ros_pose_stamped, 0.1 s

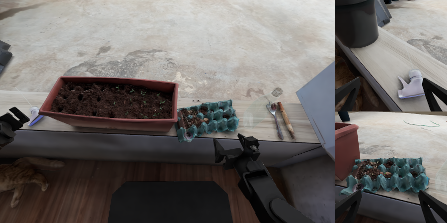R 398 -192 129, 93 17 -34, 18 -98 0, 89. L 490 650 106, 67 61 -43, 67 -74 0, 97. Base. Camera 218 25 624, 51 -1 -86, 0 -100 1
right_pose: {position: {x: 0.3984, y: -0.1920, z: 0.1292}, orientation: {x: -0.815, y: -0.074, z: -0.572, w: 0.050}}
right_gripper: {position: 0.0888}
left_pose: {position: {x: 0.4903, y: 0.6503, z: 0.1064}, orientation: {x: -0.789, y: -0.304, z: -0.498, w: 0.192}}
left_gripper: {position: 0.0967}
base: {forward: 0.0000, left: 0.0000, turn_left: 0.000}

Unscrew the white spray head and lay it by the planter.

finished: true
